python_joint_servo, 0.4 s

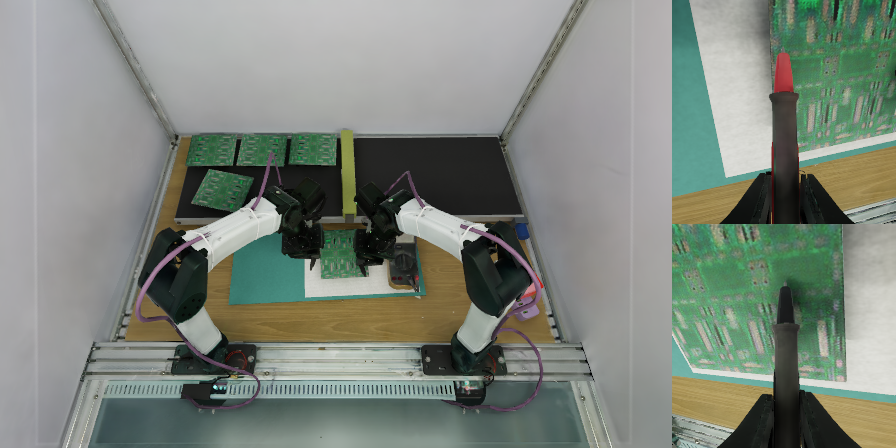R joints 37 100 70 -54 -19 44, 232 -60 82, -12 32 -94, -12 -95 -31, 12. L joints -38 97 73 -56 13 -43, 243 64 106, -2 -29 -96, 6 -96 29, 12. Camera -164 7 950, 51 0 -86, 0 -100 0
right.servo_j([0.648, 1.751, 1.224, -0.936, -0.331, 0.764])
right.gripper.move(0.012)
left.servo_j([-0.664, 1.689, 1.271, -0.985, 0.231, -0.742])
left.gripper.move(0.012)

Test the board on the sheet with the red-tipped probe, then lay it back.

right.servo_j([0.766, 1.761, 1.381, -0.958, -0.159, 0.847])
right.gripper.move(0.000)
left.servo_j([-0.551, 1.473, 1.069, -0.867, 0.077, -0.494])
left.gripper.move(0.000)
